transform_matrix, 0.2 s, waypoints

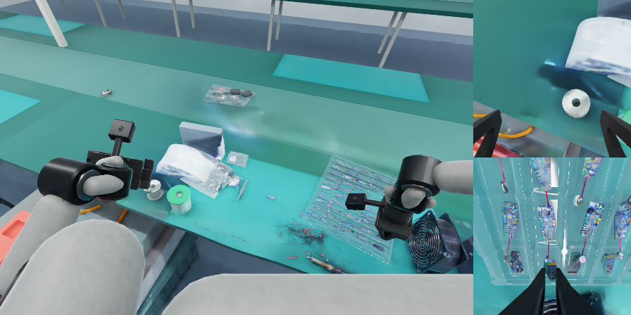R 347 -327 23, -9 -14 -99, 85 -53 0, 9. L 454 330 166, 73 14 -66, -2 -97 -23, 89. Base. Camera 64 63 599, 70 0 -71, 0 -100 0
right matrix: 0.528 0.845 -0.085 0.347 0.834 -0.535 -0.138 -0.327 -0.162 0.002 -0.987 0.023; gripper: 0.009
left matrix: 0.679 -0.016 0.734 0.454 -0.178 -0.973 0.144 0.330 0.712 -0.229 -0.664 0.166; gripper: 0.089
base: 0.000 0.000 0.000

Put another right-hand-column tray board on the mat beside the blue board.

right matrix: 0.531 0.845 -0.070 0.354 0.833 -0.535 -0.142 -0.330 -0.158 0.017 -0.987 0.033; gripper: 0.005
left matrix: 0.680 -0.014 0.733 0.454 -0.178 -0.973 0.147 0.331 0.711 -0.231 -0.664 0.166
